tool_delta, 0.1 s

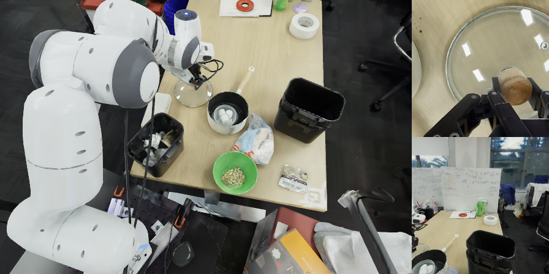R -61 840 661, 1 100 0, -76 1 65, 36. Camera 885, -1 90 44, 100 1 0

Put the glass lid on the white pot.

R502500495499501500464
